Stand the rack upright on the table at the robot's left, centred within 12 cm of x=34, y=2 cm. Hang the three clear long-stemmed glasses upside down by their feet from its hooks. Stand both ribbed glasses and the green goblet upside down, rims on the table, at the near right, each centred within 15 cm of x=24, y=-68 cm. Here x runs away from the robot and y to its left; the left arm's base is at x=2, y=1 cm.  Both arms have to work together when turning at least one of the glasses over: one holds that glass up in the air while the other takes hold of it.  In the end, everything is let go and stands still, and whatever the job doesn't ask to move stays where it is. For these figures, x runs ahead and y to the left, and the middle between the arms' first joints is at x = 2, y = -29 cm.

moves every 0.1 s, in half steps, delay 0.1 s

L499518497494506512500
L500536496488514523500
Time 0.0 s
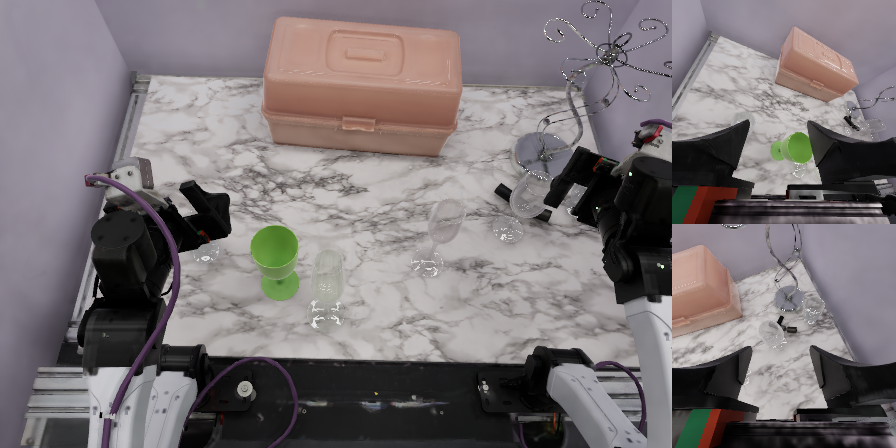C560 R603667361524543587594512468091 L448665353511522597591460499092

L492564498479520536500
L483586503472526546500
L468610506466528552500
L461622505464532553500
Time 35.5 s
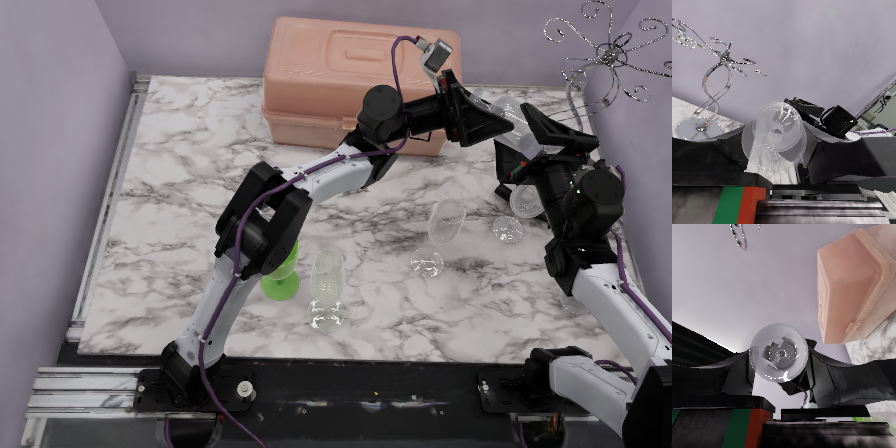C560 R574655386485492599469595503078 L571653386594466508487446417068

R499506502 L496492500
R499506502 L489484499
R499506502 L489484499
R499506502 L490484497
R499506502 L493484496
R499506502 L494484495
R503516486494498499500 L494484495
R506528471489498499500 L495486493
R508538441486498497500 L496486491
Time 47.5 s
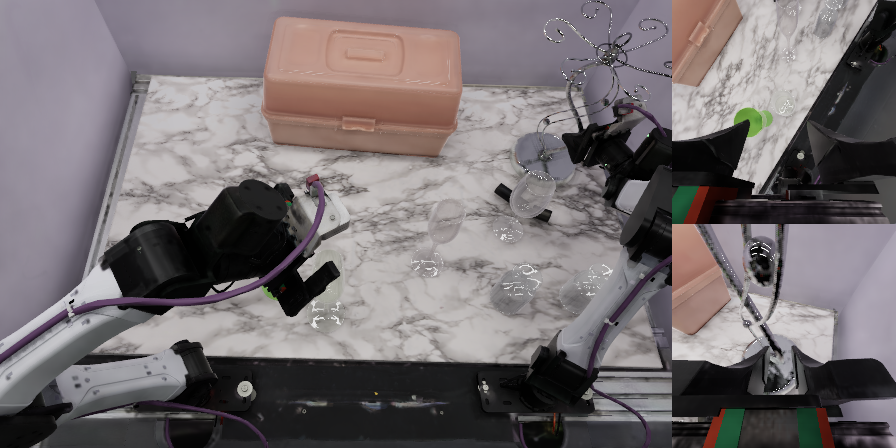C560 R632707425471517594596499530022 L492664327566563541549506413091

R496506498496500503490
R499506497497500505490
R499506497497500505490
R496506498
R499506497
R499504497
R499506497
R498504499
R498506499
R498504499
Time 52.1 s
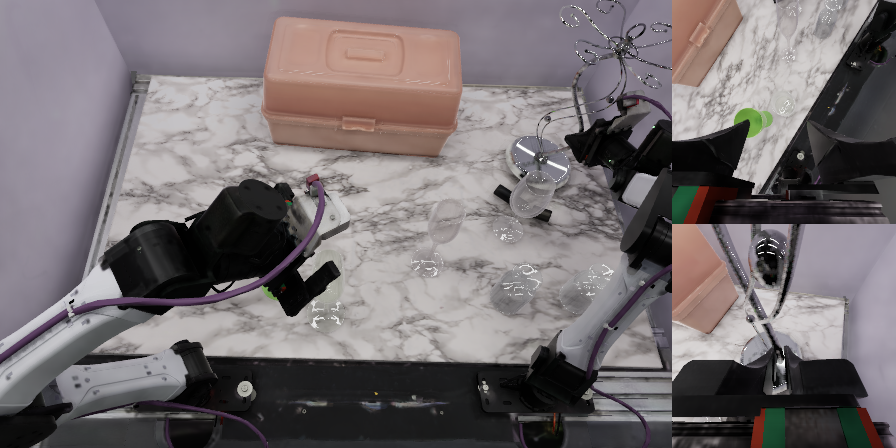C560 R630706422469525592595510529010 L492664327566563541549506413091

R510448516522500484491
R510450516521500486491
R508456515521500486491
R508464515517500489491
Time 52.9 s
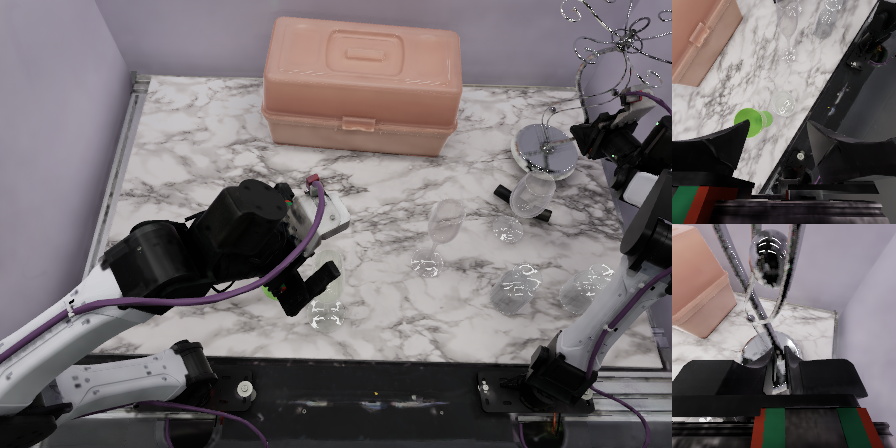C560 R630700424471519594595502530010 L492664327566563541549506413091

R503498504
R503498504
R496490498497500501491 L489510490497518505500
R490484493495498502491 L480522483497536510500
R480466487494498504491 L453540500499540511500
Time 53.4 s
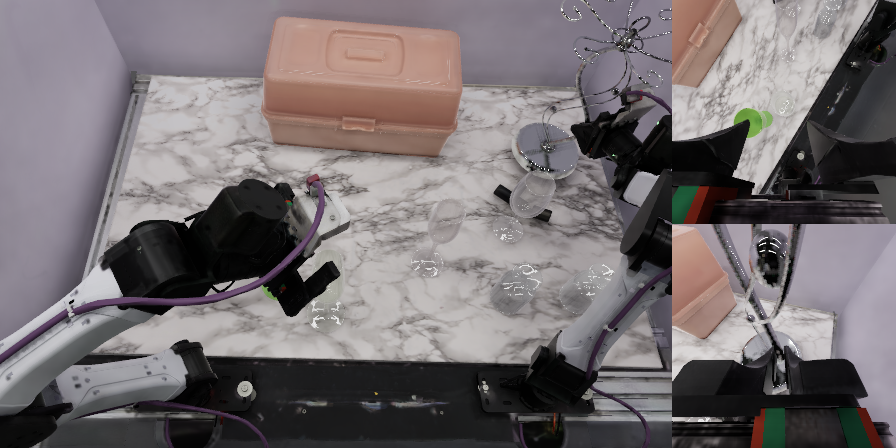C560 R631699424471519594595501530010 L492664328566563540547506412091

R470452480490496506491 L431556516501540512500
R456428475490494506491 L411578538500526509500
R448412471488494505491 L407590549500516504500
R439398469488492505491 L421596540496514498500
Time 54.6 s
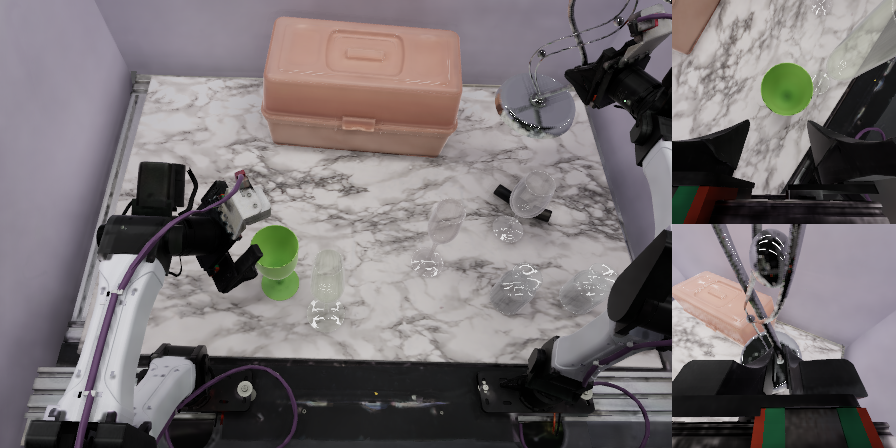C560 R602651414458517589590497543010 L465690344564568536547502412091

R397460472487494503491 L510500489499508493500
R391474476490494502491 L508502488498506495500
R387484480492494503491 L505502491496502495500
R385502484492494503491 L502504492
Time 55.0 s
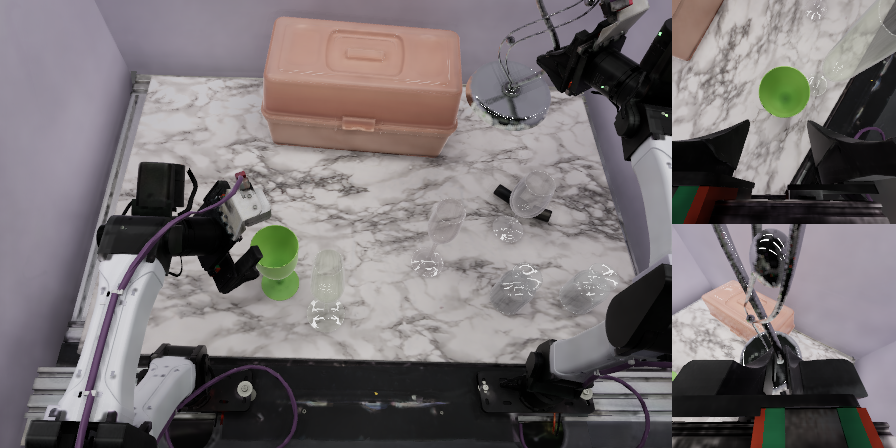C560 R583640409450516585586495551010 L466690344566566535545502411091

R385516488494496504491 L499504493
R386536491495498502491 L498504495
R388552494495498502491 L498504495
R391574498495498502491 L497502496
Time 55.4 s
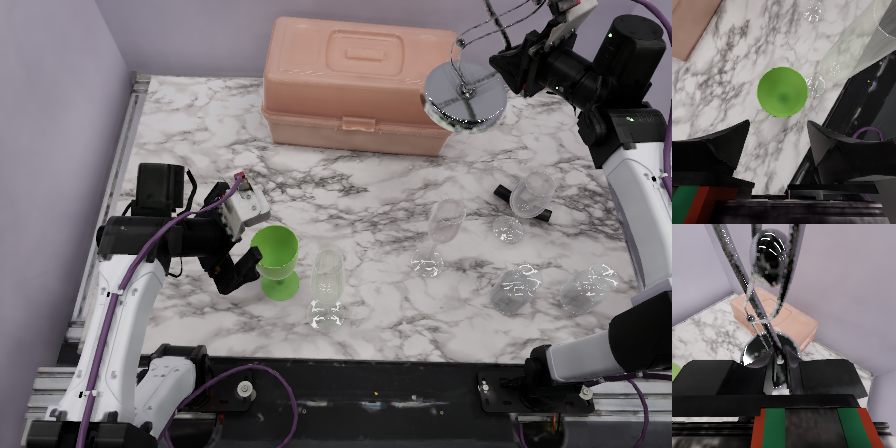C560 R561637403442515580580494559010 L466690343567566534545501410091

R393586506495500502491
R394592513496500503491
R392588514499500502491
R389584519503498504491
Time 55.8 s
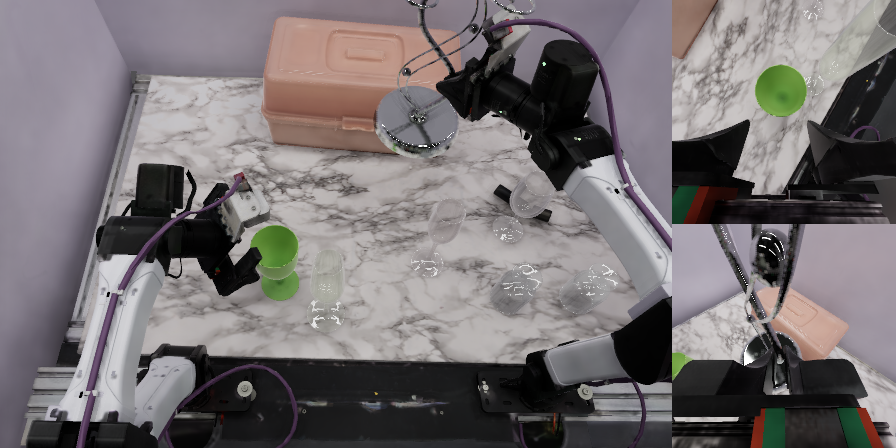C560 R541646397436518575575495566010 L466690342567566533545499411091

R383588527503498504491
R380600533500498504491
R379612535497496501491
R378616532496496500491
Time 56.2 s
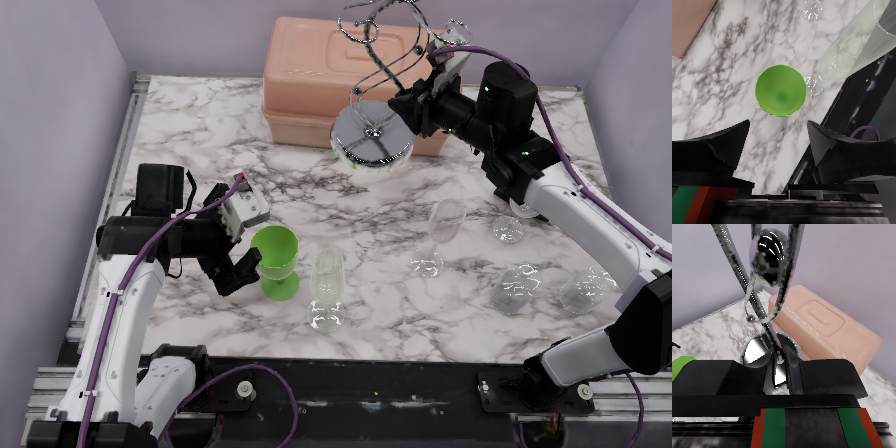C560 R522653395430516569569494572010 L466690342567566533545499411091

R378612527496494500491
R375604526497494501491
R373592525501492503491
R369576527502492505491
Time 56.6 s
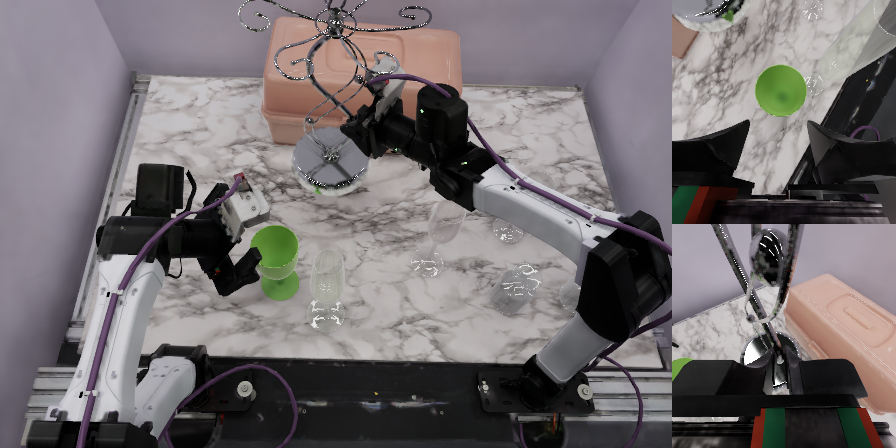C560 R503670394425522562563495578010 L466690342567566533545499411091

R367558531505492507491
R366542533508490511491
R365536532510490512491
R366542530508490511491
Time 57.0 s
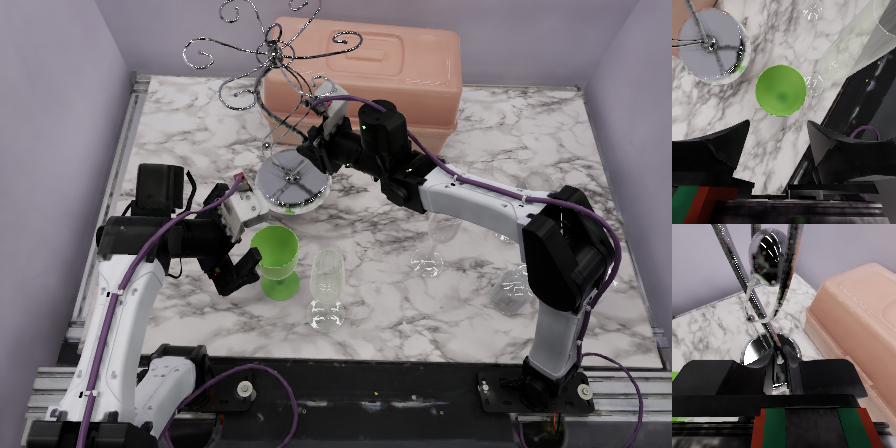C560 R483683394420525554555496583010 L466690342567566533545499411091

R366554525507488508491
R369564523505488507491
R375572519504488506491
R395568520505490507491
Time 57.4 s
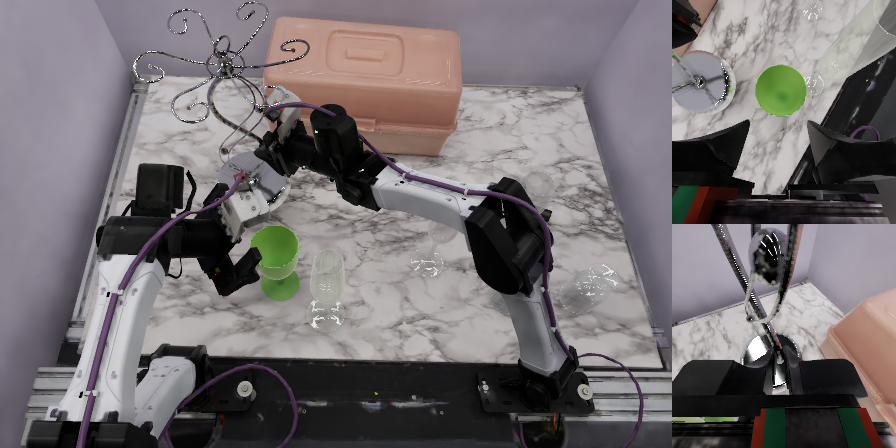C560 R463689396415522548548496587010 L466690342567566533545499411091

R414562519505490507491
R443558516505494507491
R462554517505498507491
R478550516505500507491
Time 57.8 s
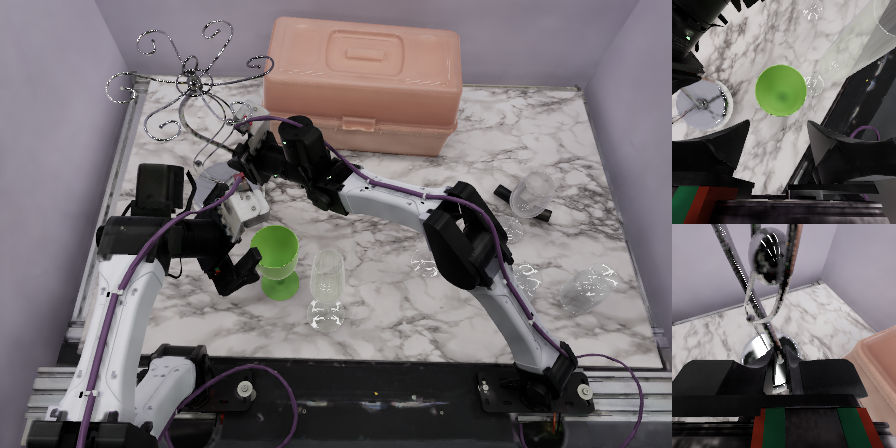C560 R451699397413522543543496590010 L466690342567566533545499411091

R486546515505500507491
R488538514507500508491
R489534512505500507491
R493542510503500504491
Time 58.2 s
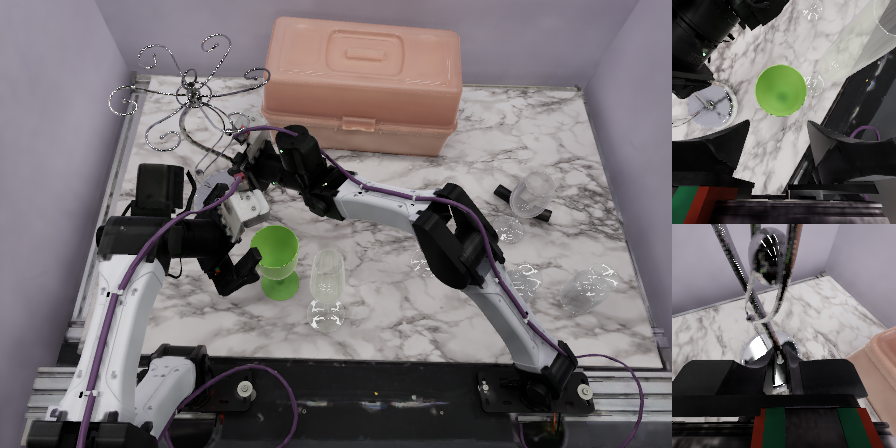C560 R450706397413524543543496590010 L466690342567566533545499411091

R497556505498502499491
R504578502495502493491
R508598497490502488491
R508594497490502488491
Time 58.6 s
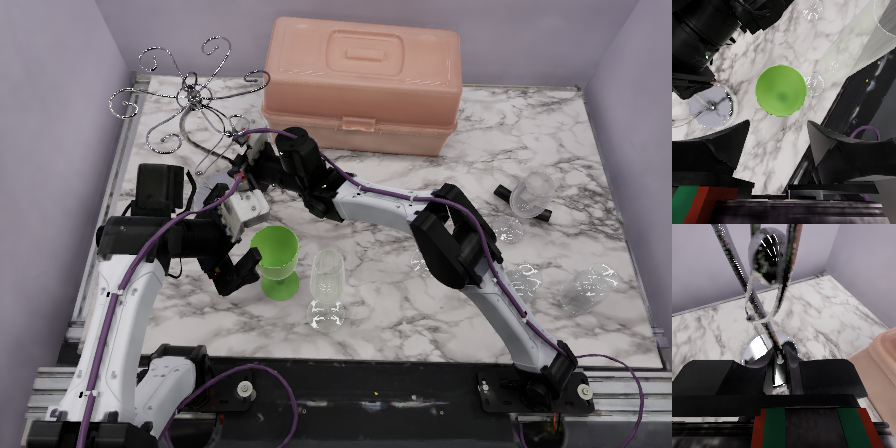C560 R450707397413524543543496590010 L466690342567566533545499411091

R508592497490502488491
R508592497490502488491
R508592497490502488491
R508592497490502488491
R508592497490502488491
R508590497490502488491
R512588495488502485491
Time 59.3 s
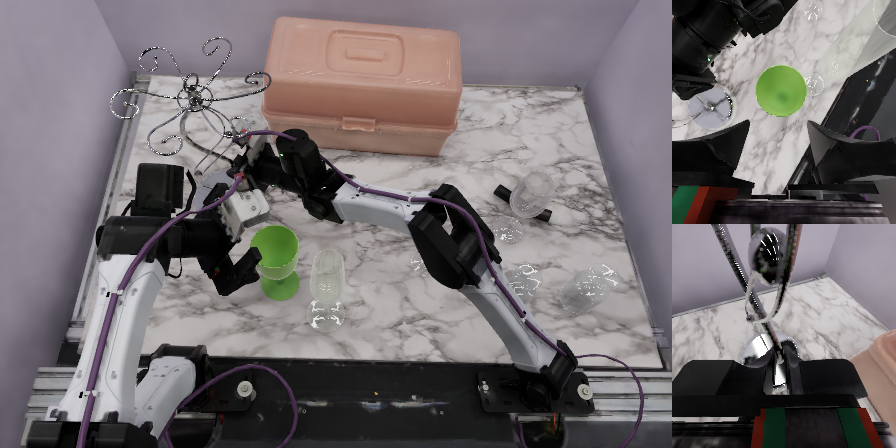C560 R449708398412521543543496590010 L466690342567566533545500411091

R515584492487502482491
R517584493485502481491
R518582491486502479491
R518582491486500479491
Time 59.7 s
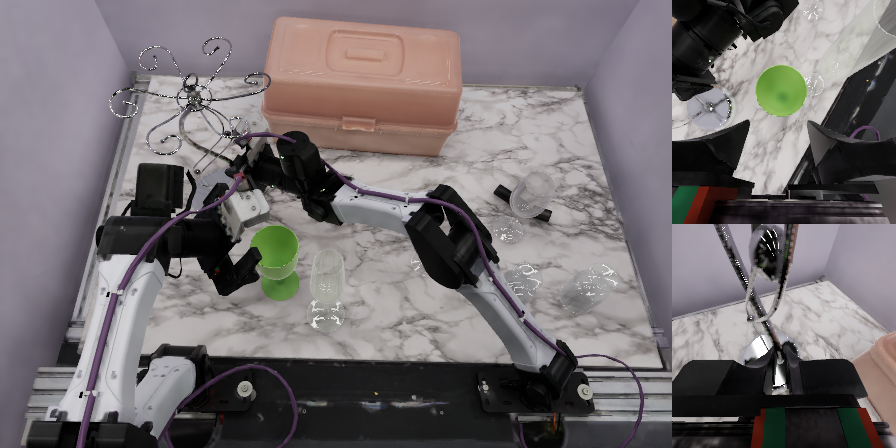C560 R448708398412518543543496590010 L466690342567566533545500411091

R518580491486500479491
R518580491486500479491
R518578491486500479491 L514508521505496498500
R518578491484500478491 L528514541510492498500
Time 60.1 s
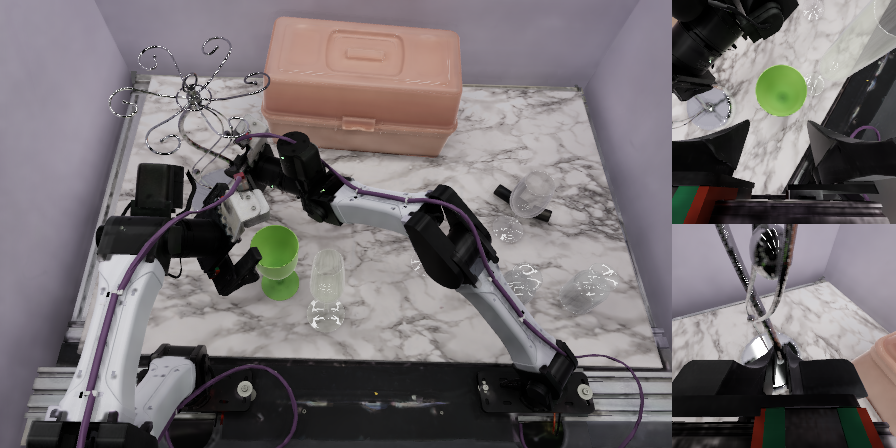C560 R448708398412518543543496590010 L466690343567566534545500411091

R519580489484500478491 L547532540508494497500
R519578489484502478491 L556552527501498498500
R519580489484502478491 L549554518496498498500
R519580489484500478491 L540548518
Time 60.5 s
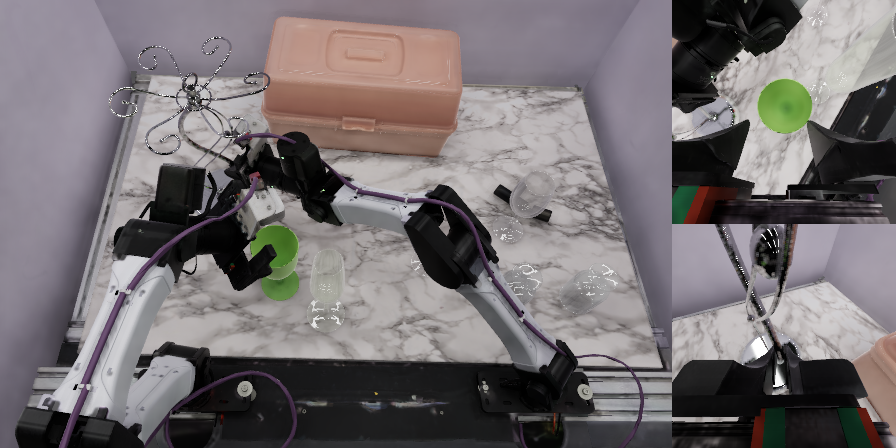C560 R448708398412518543543496590010 L472693347567565536544504410091

R519578489484500478491 L532538516496496498500
R519578489484500478491 L529536513
R519578489484500478491 L524530506496498498500
R519578489484500478491 L521530499
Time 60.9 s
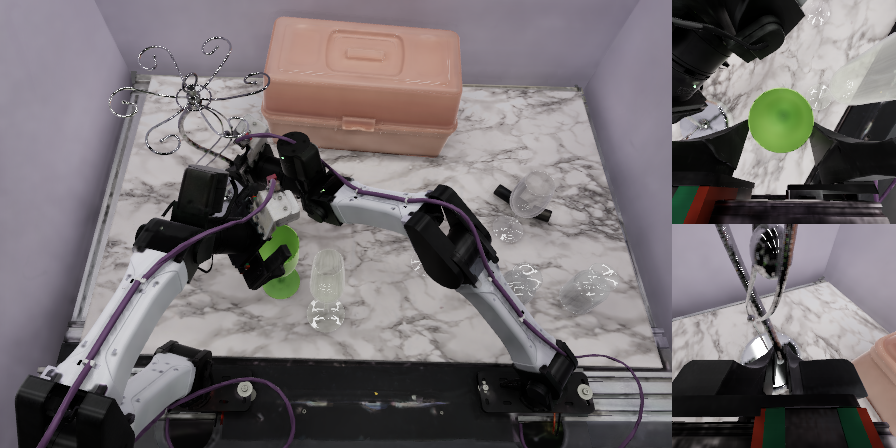C560 R448708398412518543543496590010 L476699349567566534544502410091

R517578489484500478491 L513526496
R519578489484500478491 L510522494
R519578489484500478491 L507516495
R519578489484500478491 L507514495
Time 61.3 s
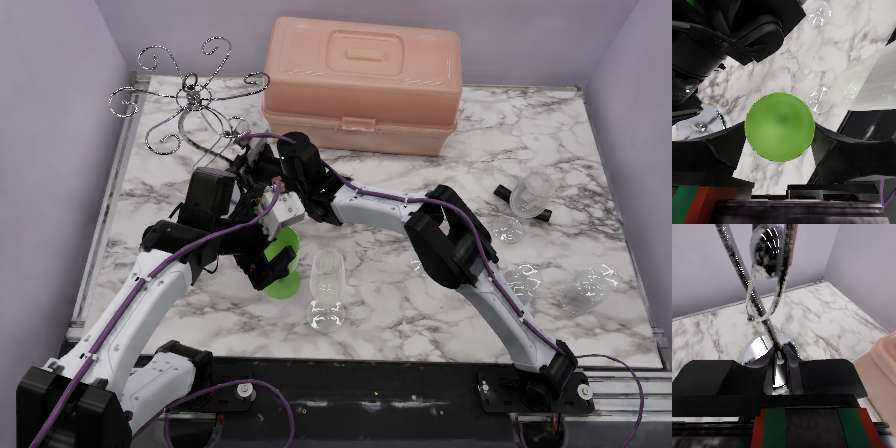C560 R448708398412518543543496590010 L477700349567566535544502410091

R519578489484500478491 L506514492
R519578489484500478491 L506516492
R519578489484500478491 L504514493496500500460
R519578489484500478491 L502506496497500501460
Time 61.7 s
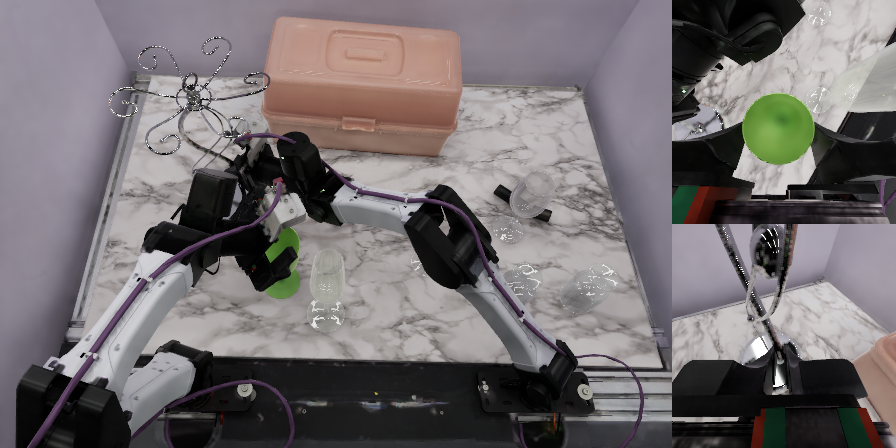C560 R448708398412518543543496590010 L478702349567566534545501410086

R519578489484500478491 L503502499498500499460
R519578489484500478491 L501502498498500499460
R519578489484500478491 L500502500498500499460
R519578489484500478491
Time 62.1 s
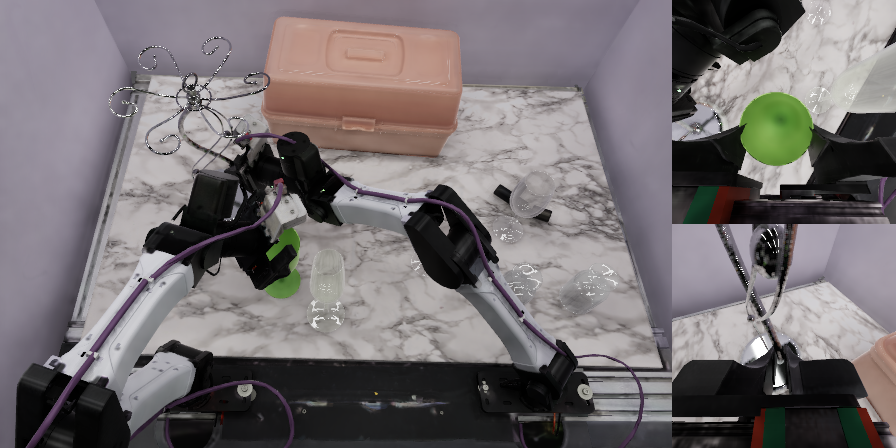C560 R448708398412518543543496590010 L478702349567566534545501411081

R519578489484500478491
R519578489484500478491
R519578489484500478491
R519578489484500478491
R519578489484500478491 L502502496
R519578489484502478491 L502502496
R519578489484502478491 L502502496
R519578489484500478491
R519578489484500478491
R519578489484500478491
R519578489484500478491
R519578489484500478491
R517578489484500478491
R519578489484500478491
R519578489484500478491
R519578489484500478491
R519578489484500478491
R519578489484500478491
R519578489484500478491
R519578489484500478491
R519578489484500478491
R519578489484500478491
R519578489484500478491
R507526495495500493535 L495486484492502503490
R496474503504500505535 L492472471487502504490
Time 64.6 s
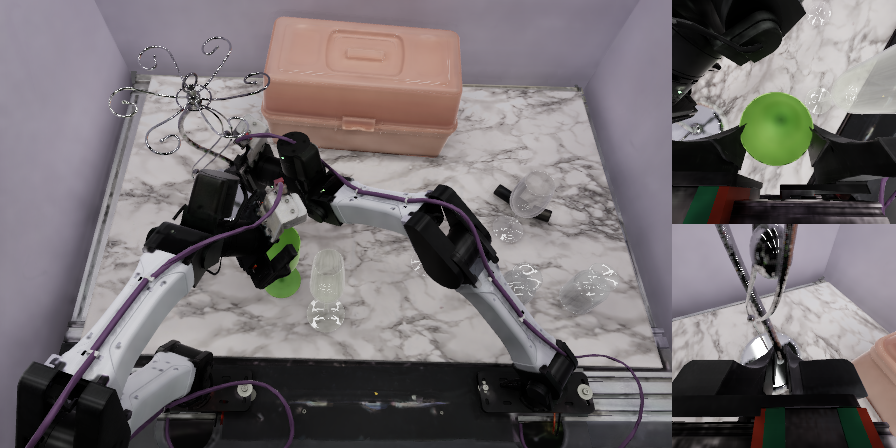C560 R448708398412518543543496590011 L478702349567566534545501411081

R496474503504500505531 L502422483496504498490
R496460503505500507500 L512374504514504489490
R509442500509500509500 L521330520536506478490
R523436498510500512500 L528310521549506471490
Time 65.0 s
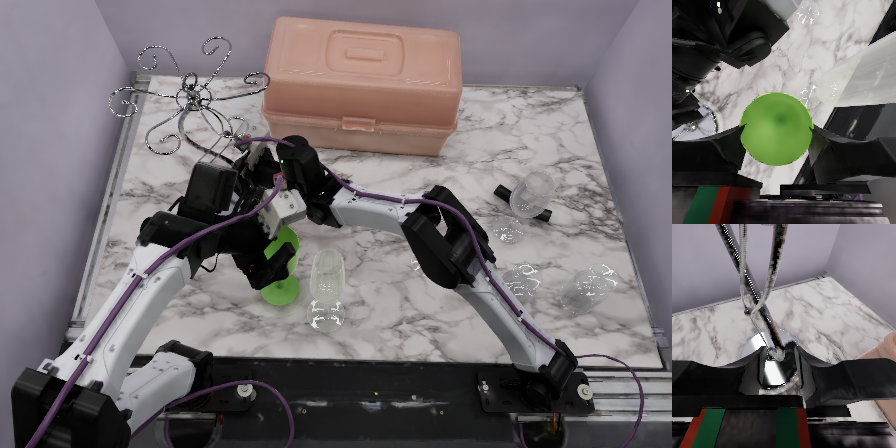C560 R448711398412519543543496590043 L479694346568567529543496410081

R550440485509500509500 L525306504552506468490
R572426474507500508500 L522304493552506468490
R580392471505500512540 L515304483550502467490
R582358481504500518540 L513306475548500464490
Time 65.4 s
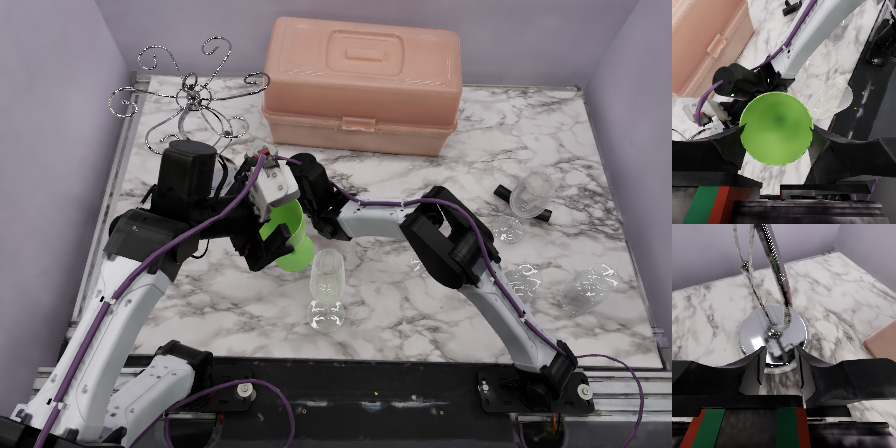C560 R456722392413527542543498590049 L482670346577550539540509409081

R579322512501502525537 L508306466543496459490
R580316532494506529510 L505302460539490455490
R589306550490508533506 L504310471530482450490
R601310552484510530500 L502316479522476444490
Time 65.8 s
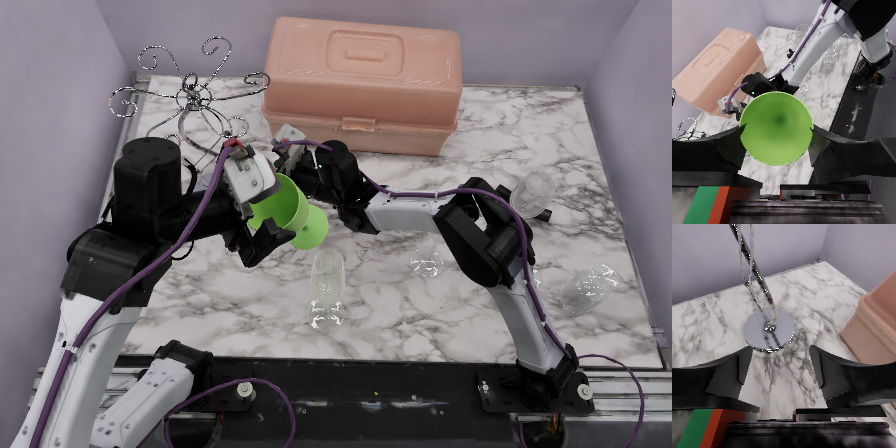C560 R467707394413522544546503589090 L483647340584530546543516411081

R610316540481508528500 L502354514500464439490
R612316531478508529500 L501380541484456435490
R614320514478506529500 L511414571468452434490
R615322503476506528500 L521438591460450434490
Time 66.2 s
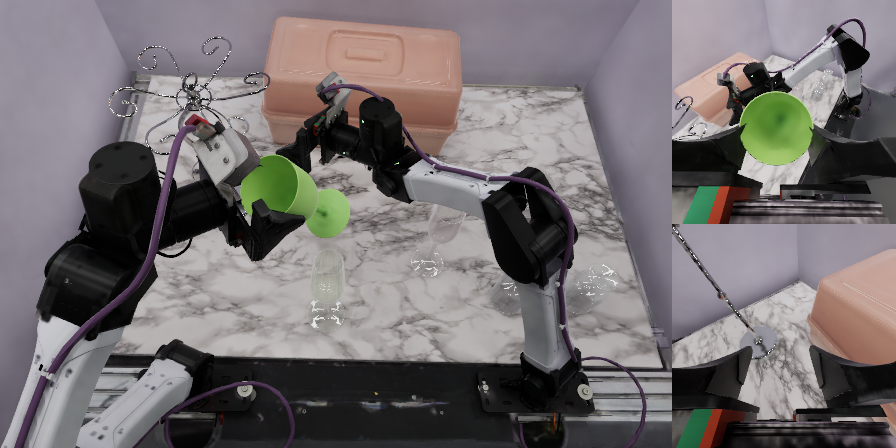C560 R483686405415514550552516584090 L485634338584515553553499415081

R620326490476504528500 L528464607454450436490
R624332482476504528500 L535482612451450437490
R626334468476504528500 L539486612454452436490
R627336459476506528500 L545478609459454432490
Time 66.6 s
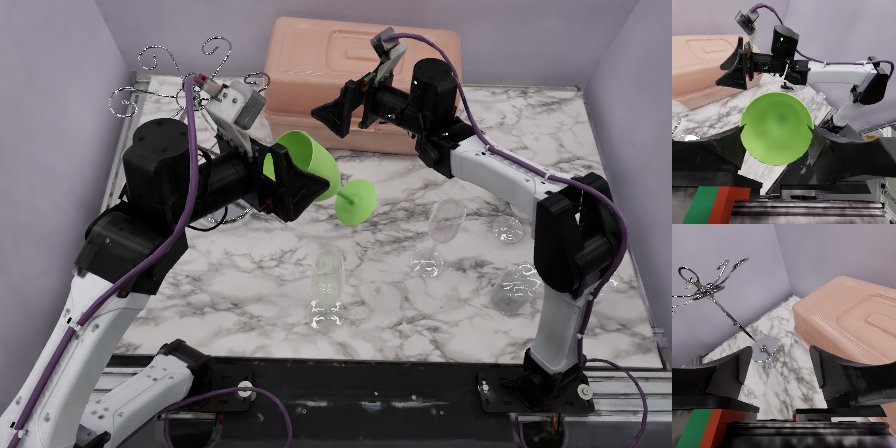C560 R501666409416508554554530579090 L492638351576518562563461433081

R625340440476506528500 L554468604465458428490
R624344429476506528500 L564464603467460425490
R623354414476506530500 L576448593471468420490
R622364403473506531500 L588438588476474416490
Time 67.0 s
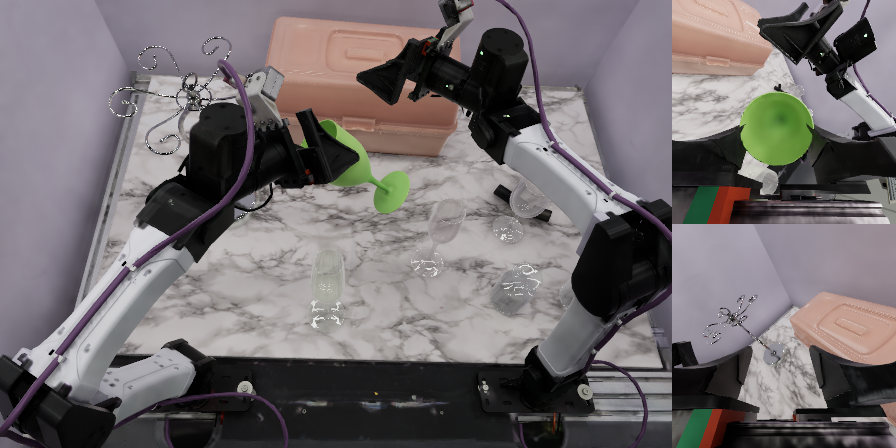C560 R519645407420502559554544572090 L503649364570524567560430461081

R616382388470506532500 L597432579479484415490
R610394377467506533500 L606428570481490414490
R600410362467508535500 L609436558484498418490
R594422352466510536500 L613442551486504421490
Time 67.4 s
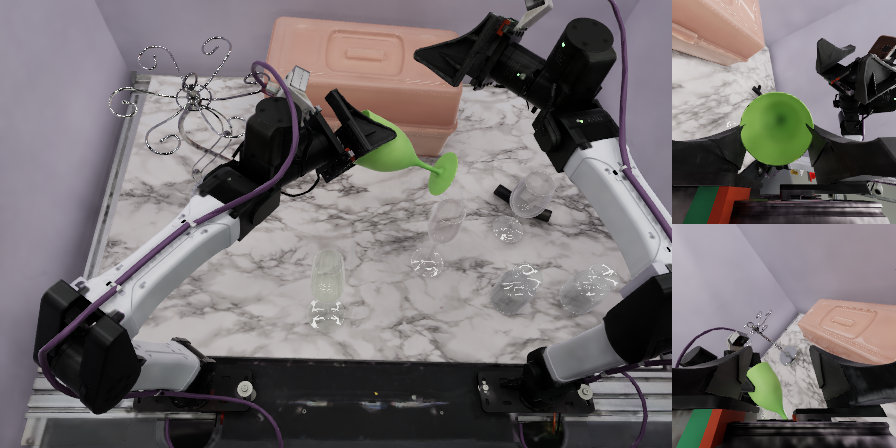C560 R538627395424495565551559563090 L519655375573520565539409484081

R583446343464514540500 L601450540490506432490
R575466341465516543500 L589458532494508441490
R560510349463518546500 L568454521500506453490
R551544362462520548500 L552450518507504461490
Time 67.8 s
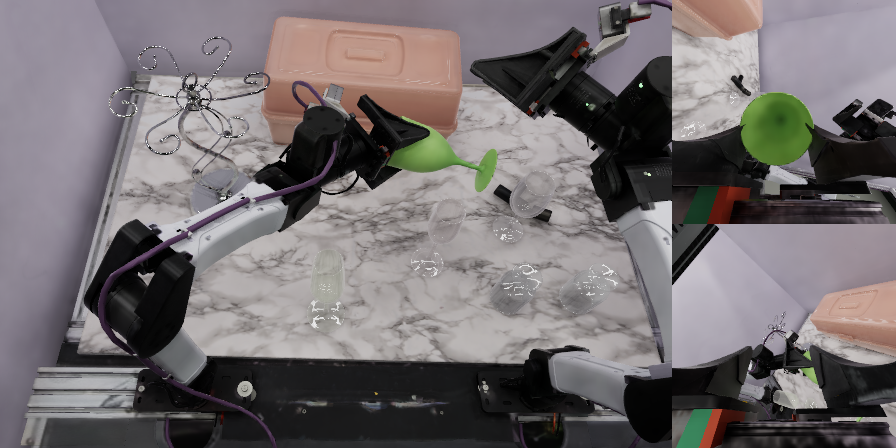C560 R551618374431490571543574551090 L535665380579518559521402502081

R541588393459522549500 L529428513515500467490
R538612421458524551500 L516412513520496470490
R539624450457524552500 L505404512523494473490
R542618466463524555500 L503404511524494476490
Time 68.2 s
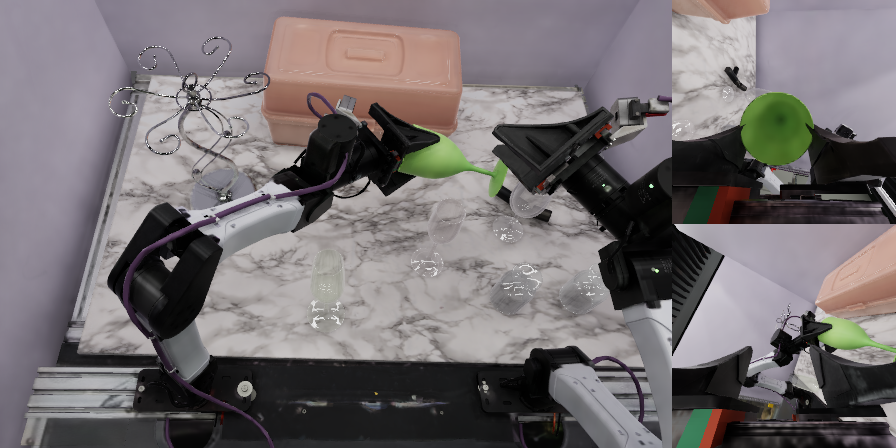C560 R556632356439490578528590534090 L540669381581516556515401507081

R555600494469526556500 L502410510523494478490
R567584510475530557500 L502412510522494480490
R573554533483530547500 L501416512522494480490
R571538545486528540500 L500426509520494483490
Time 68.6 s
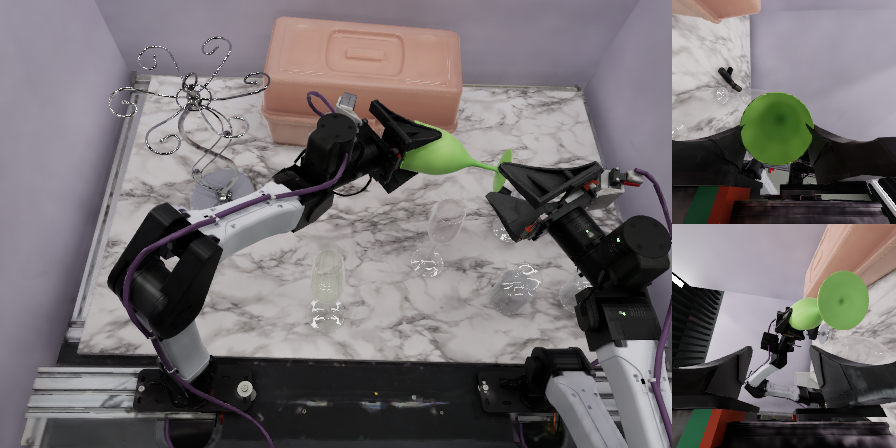C560 R563653355451494587508599511090 L541666381582512556511401505081

R559524546490522529500 L496444507515494488490
R547528544490516520500 L495464504511496492490
R528516524494508512500 L495480502506498496490
R514500507501504507500 L496486500
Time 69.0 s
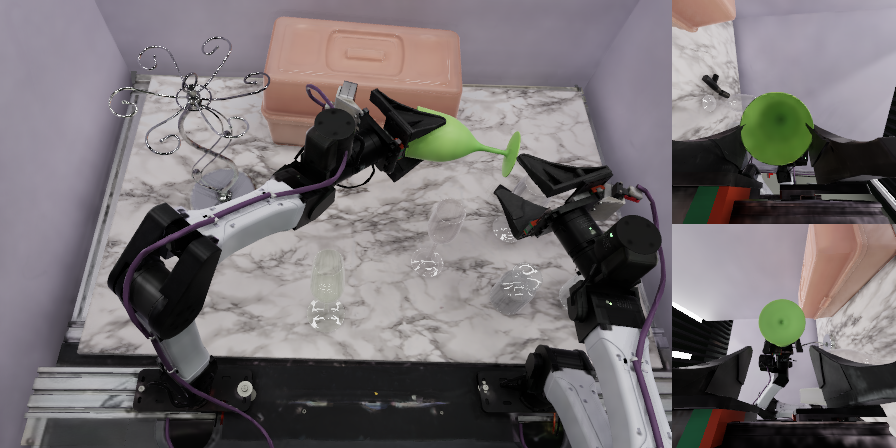C560 R572661364463498593495600500090 L541659382581503558505400498081

R505486494507502504500 L496492498
R499482488509500500500 L496498498
R499488488507500499500
R499490488 L499508502
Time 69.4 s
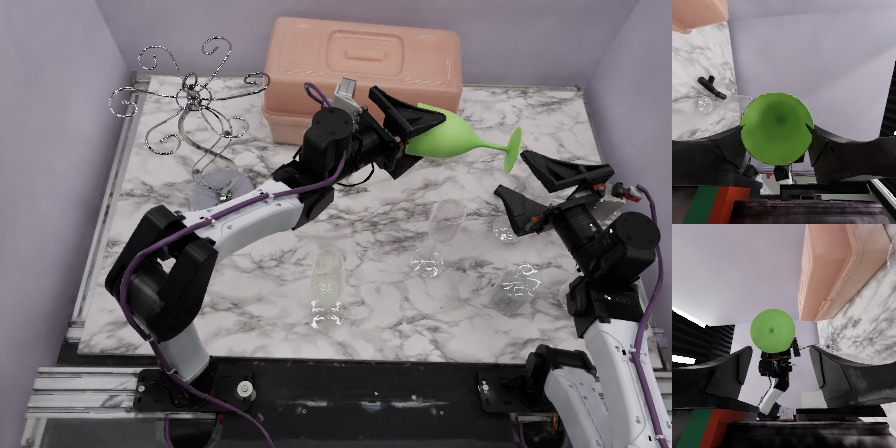C560 R574661366465498593493600500090 L541657382581501559504400496081

R500494491 L499508502
R501498494 L500508500
L500508500
L503508499
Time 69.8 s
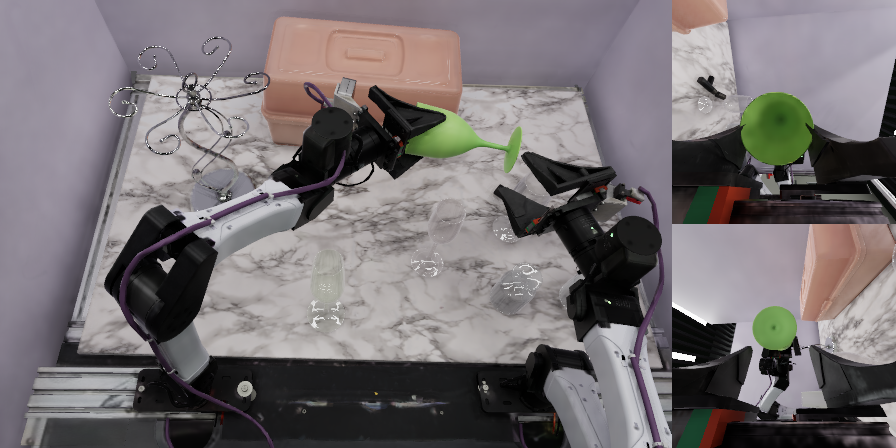C560 R574660364465496593493600502090 L541657382581501559504400496081

L500508500
L501508498
L500508500
L503508499
L502508501
L500508500
L500508500
L502506501
L502506501
L499506502
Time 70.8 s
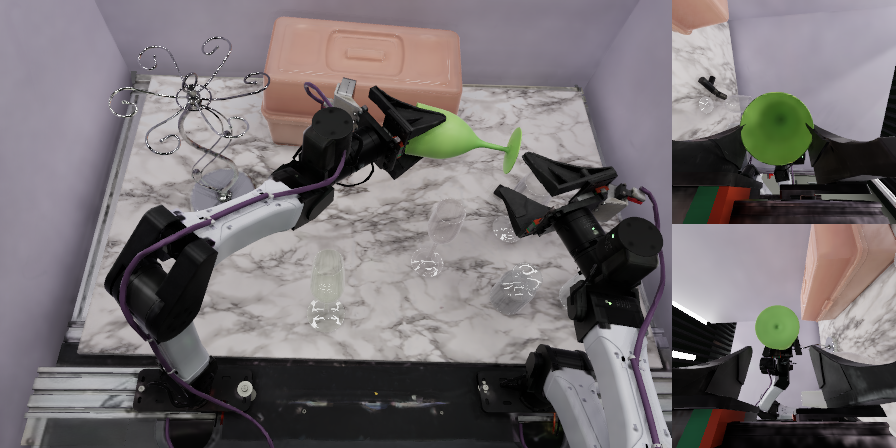C560 R574660364465495593493600503090 L541657382581501559504400496081

L500504500
L502504501
L502504501
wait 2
R497492519500506500500
R495482536503512499500
R488476545504510500500
R481462546510506498500
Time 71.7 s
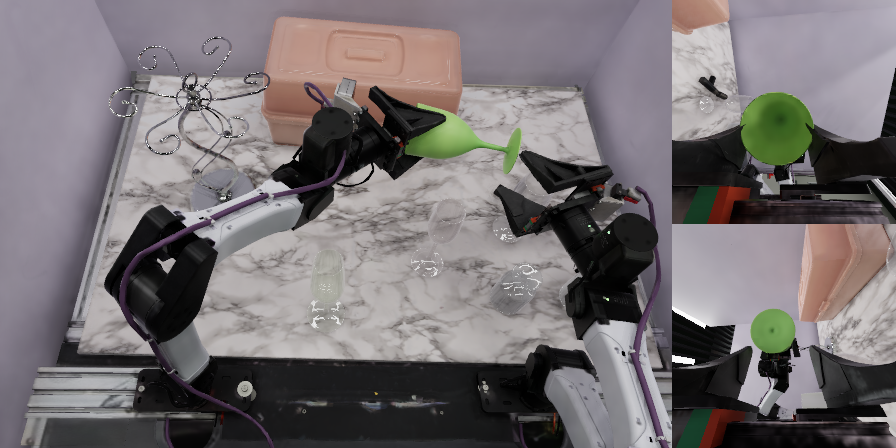C560 R573662367466499594492600499090 L540658382581502559505400496081

R485450542515506497500 L502500496
R486450536515502497500 L507498490
R486456527513502497500 L509498487498506499490
R486464522511500497500 L509498487499506497490
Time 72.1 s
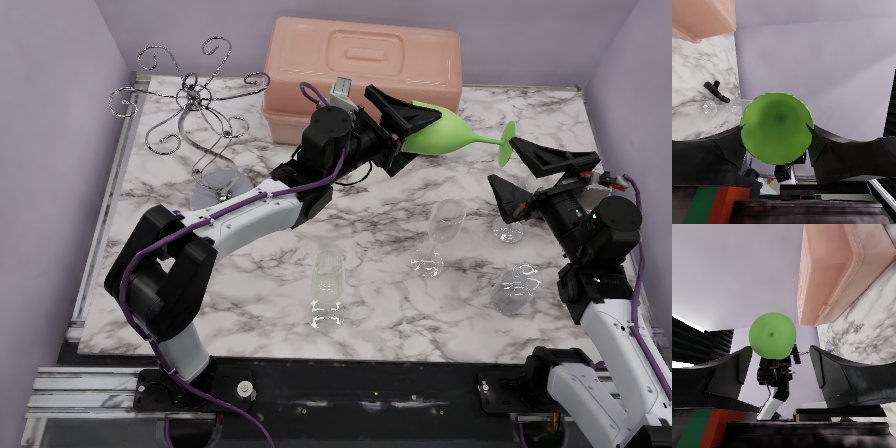C560 R571662373467499594492600498090 L539658384579503561506400497081

R491464513510500498500 L508496488
R494464508511500497500 L504494493
R495464504511502497500 L500494500
R496466503508502497500 L497492501
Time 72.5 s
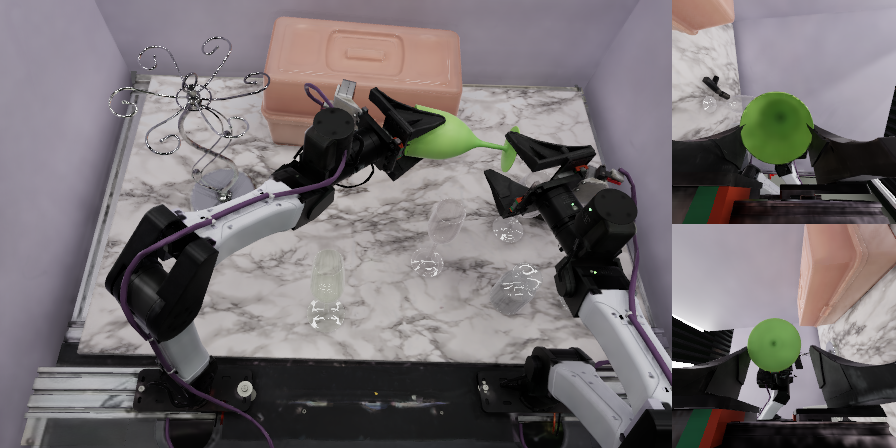C560 R570662375466499594492600498090 L541659382581503559506400497081

R496466503508502497500 L496492503
R496468503508500497500 L496494503
R496472503508500497460 L496496503
R499484502504502497460 L495502504
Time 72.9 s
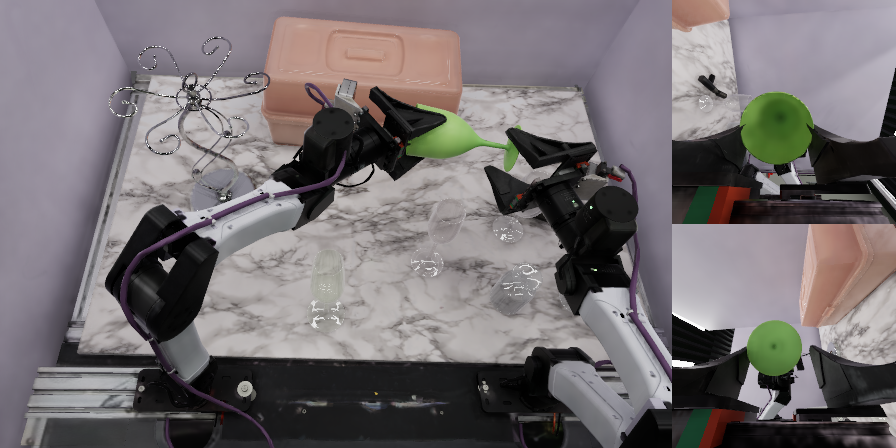C560 R569660376466497594492600500086 L541658382581502558504400497081

R498496499501500498460 L495502506
R498504499498500499460 L495504506
R499504497499500497460 L495504504
R497504496498500499460 L495504504
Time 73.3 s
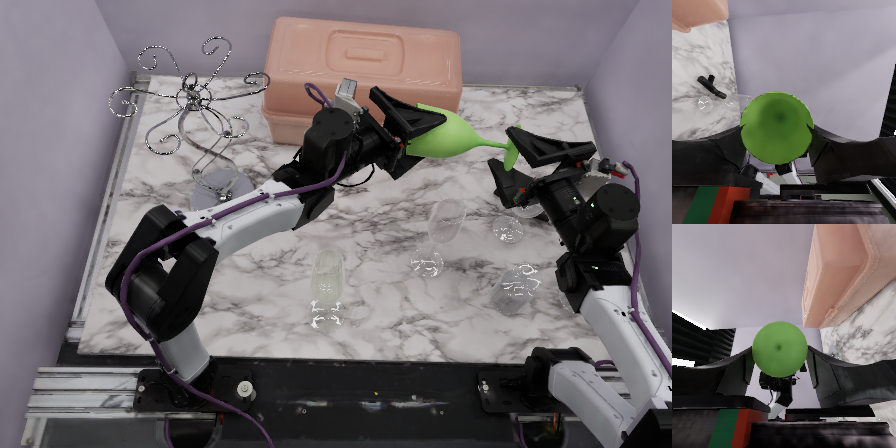C560 R570658376467496594493600501075 L541657382581501558504400497081

R499504497 L495504504
R498504499 L496502503
L498502504
L498500504
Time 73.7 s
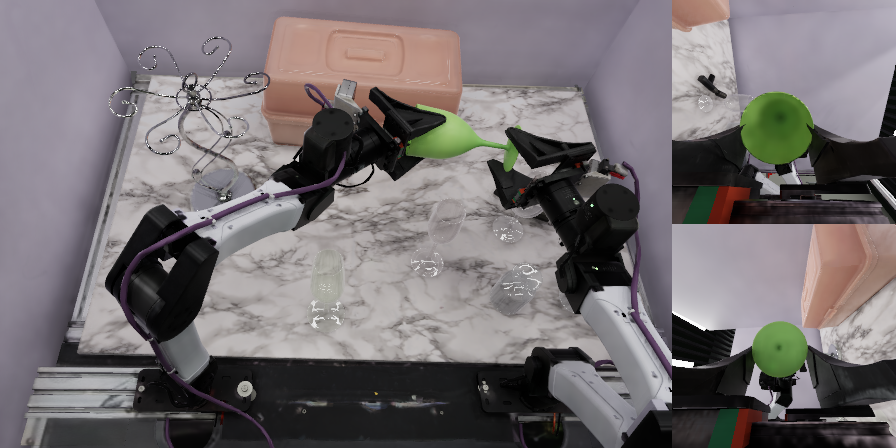C560 R569658376468497595493600501075 L541658382581502558504400497081

L498500504
L498500504
L498500504
L498500504
hold
L499500502501498503514
L499500502501500503512
L499500502501500503511
hold
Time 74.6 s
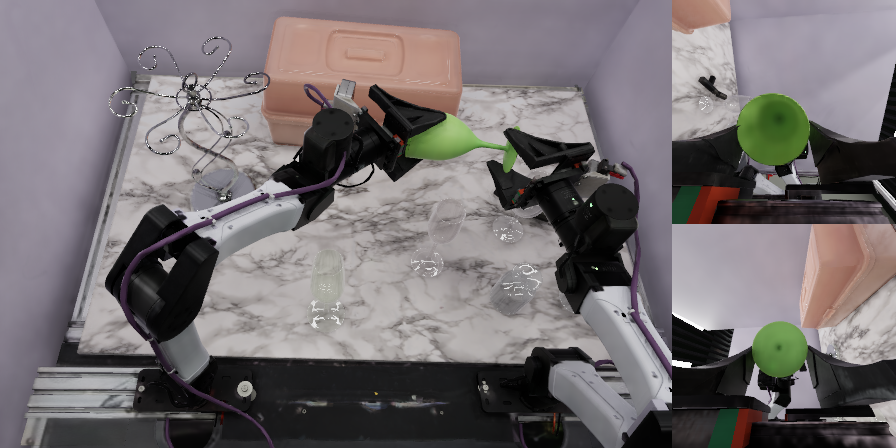C560 R569659376467498595494600500075 L541658382581502559504400497091

R501496498
R501496498
R503496499
R501494498
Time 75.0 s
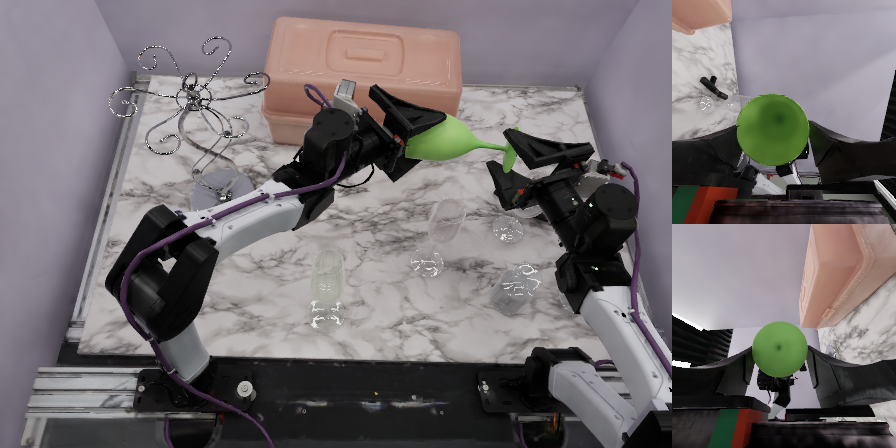C560 R569659376467498595494600500075 L541658382581502559505400497091

R501494498 L502498496
R501494498 L488496489
R501494498 L472496484
R501494498 L449500463
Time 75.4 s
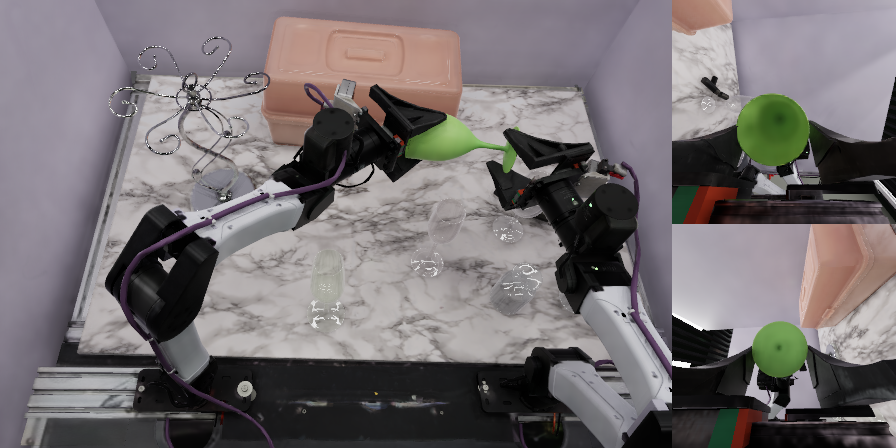C560 R569659376467498594494600500075 L540658382581502559505400497091

R502496501 L430506444497504501500
R504498502 L417516430503508508500
R504498502 L418522424507514513500
R520504513501506489490 L435546417518530530500
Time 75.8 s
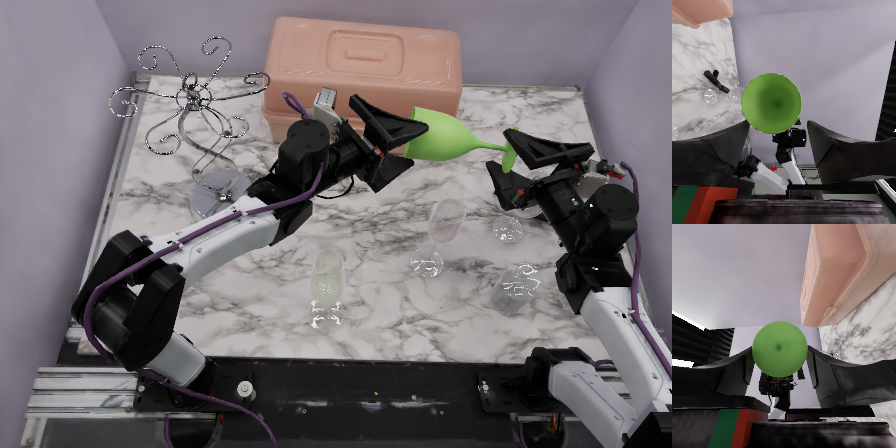C560 R569659375466498594493600500075 L531655374581501558505400495091

R538512522498512477490 L451570412529544544500
R571510541497522462490 L460584412539554556500
R599504553495530453490 L458594411547560562500
R621496558495534444490 L448592413550562564500
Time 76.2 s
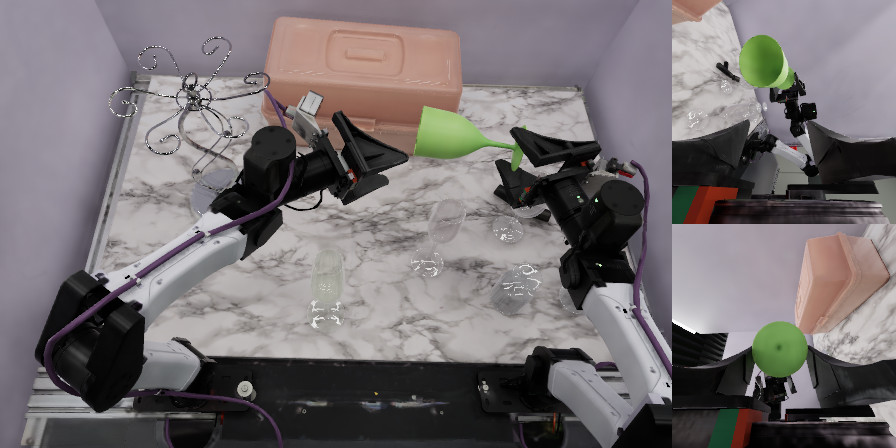C560 R575660379474501596502600499075 L523657362589506545519405475091

R632496554491536439490 L440584415555562564500
R636506545486536435490 L428566421557560561500
R636514538481536432490 L421548426559556560500
R637524526475534426490 L411538423558554557500
